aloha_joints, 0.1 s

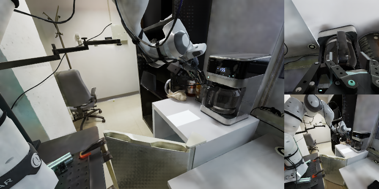R joints 25 36 -15 -101 -22 161 50, 760 137 232, 50 -14 -86, 28 96 0, 60. Camera 246 -297 463, 33 85 -42, 92 -40 -7
[0.428, 0.621, -0.255, -1.766, -0.384, 2.812, 0.875, 0.69]

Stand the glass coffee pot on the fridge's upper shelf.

[0.343, 0.758, -0.189, -1.572, -0.329, 2.754, 0.798, 0.62]
